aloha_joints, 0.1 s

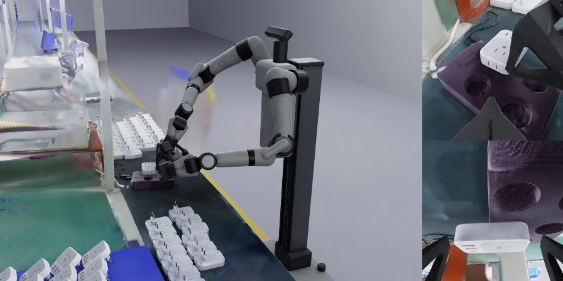R joints -58 24 -76 -86 -63 -5 -62, 525 -29 76, 48 -11 -87, 24 97 1, 90. L joints -9 30 -13 -95 10 12 -57, 542 76 83, 33 -85 -41, -93 -37 1, 0. Camera 921 1695 819, -32 -88 -34, -94 35 0
[-0.156, 0.519, -0.233, -1.664, 0.178, 0.209, -0.993, 0.00, -1.005, 0.415, -1.326, -1.510, -1.100, -0.081, -1.090, 1.00]

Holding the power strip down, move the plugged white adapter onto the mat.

[-0.156, 0.519, -0.233, -1.664, 0.178, 0.209, -0.993, 0.00, -1.001, 0.418, -1.326, -1.505, -1.101, -0.079, -1.081, 1.00]
